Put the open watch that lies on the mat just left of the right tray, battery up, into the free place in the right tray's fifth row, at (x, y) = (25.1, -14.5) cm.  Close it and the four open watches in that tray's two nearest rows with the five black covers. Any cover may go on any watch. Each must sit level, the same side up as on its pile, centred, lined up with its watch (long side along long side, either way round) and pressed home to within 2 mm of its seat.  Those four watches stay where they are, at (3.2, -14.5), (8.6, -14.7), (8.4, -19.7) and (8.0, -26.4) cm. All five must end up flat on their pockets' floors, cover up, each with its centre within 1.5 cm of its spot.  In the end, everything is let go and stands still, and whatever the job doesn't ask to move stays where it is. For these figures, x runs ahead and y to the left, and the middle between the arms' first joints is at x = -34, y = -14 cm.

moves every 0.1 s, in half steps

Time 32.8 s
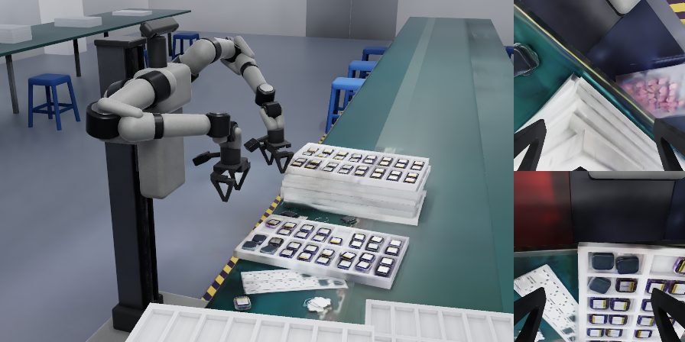C520 R485666646500600499535501594089e409597610 L519678735502600502455499590089e479588808

R481472464
R464446424
R454430397494502500500
R452432398494504502500
R472458434494502502500
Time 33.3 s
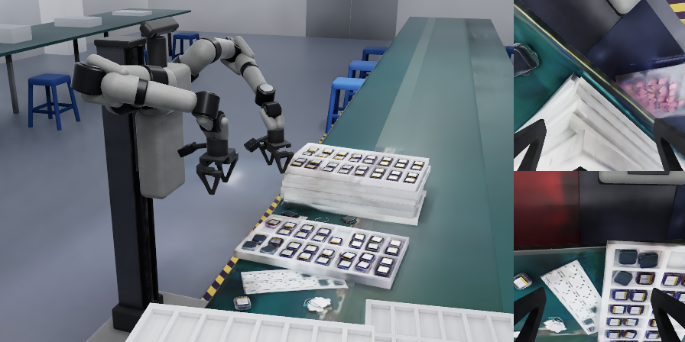C520 R476653630500600501535499594089e402575614 L519678735502600502455499590089e479588808

R491484469494502500500
R497502497
R497502497
R497502497
R497502497
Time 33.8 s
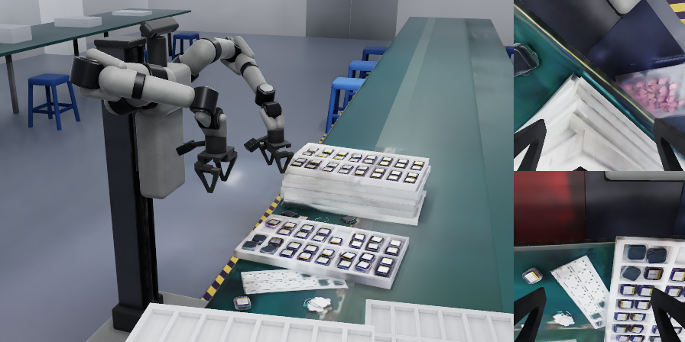C520 R476652628500600499535501594089e402572616 L519678735502600502455499590089e479588808

hold
hold
hold
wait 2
L497500480500510500461
L496502459500518500461
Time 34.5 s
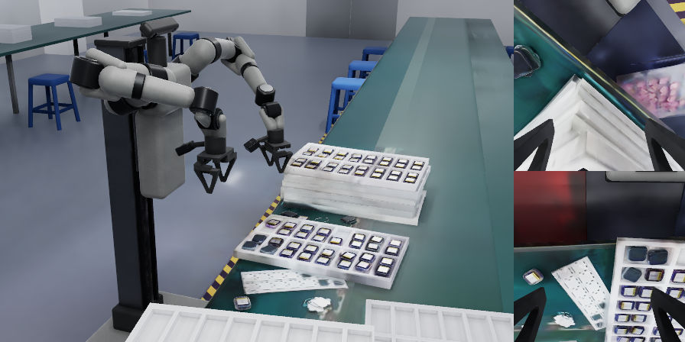C520 R476652628500600499535501594089e402572616 L518678733502600502458499591065e480590807

L493504441499530503476
L499506439500536500500
L501512438500538500500e541532462
L500518436499538503500e544534456
L511516443500538500500
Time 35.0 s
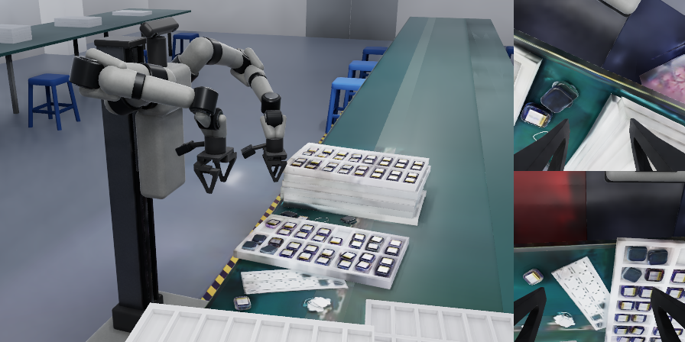C520 R476652628500600499535501594089e402572616 L517682719501600501488499599050e489599799

L516518451499538498500
L519524465500538500500
L520526474500538500500
L522528479500538500500
L520528480498538501500
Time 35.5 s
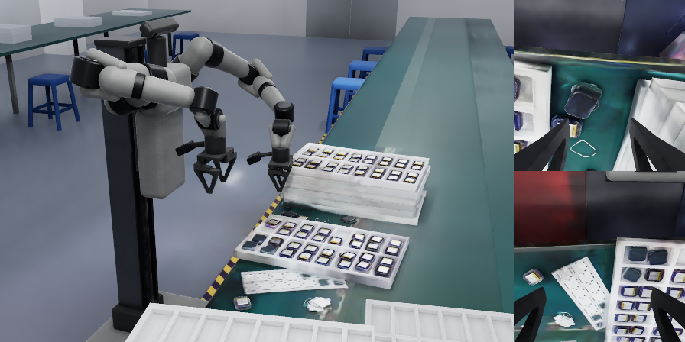C520 R476652628500600499535501594089e402572616 L523688712502600502523498597050e496607791

L522524479496536501500
L520522480496536501500
L520520478498536501500
L518518474499536503500
L514516469497538503500
